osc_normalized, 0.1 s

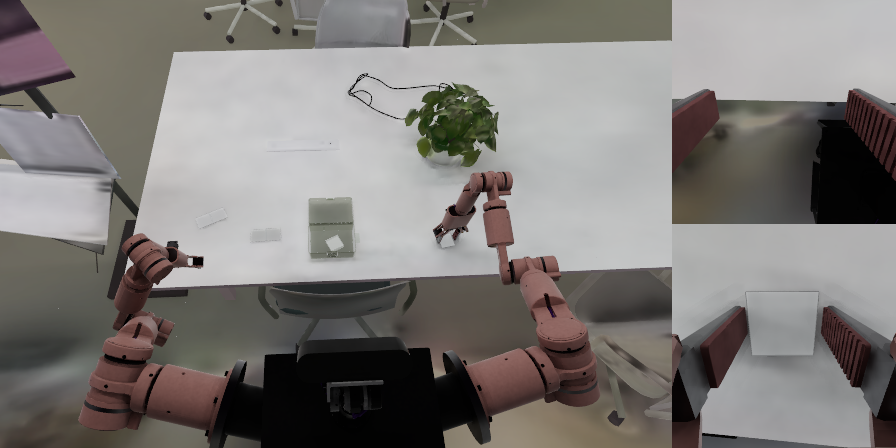R 514 -392 10, -1 0 -100, 17 -99 0, 53. L 385 453 140, 27 2 -96, 2 -100 -2, 81. Camera -112 32 1236, 49 -3 -87, -5 -100 1

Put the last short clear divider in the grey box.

[0.000, 0.009, 0.005, 0.006, 0.001, 0.002, -0.25, 0.000, 0.000, 0.000, 0.000, 0.000, 0.000, -1.00]
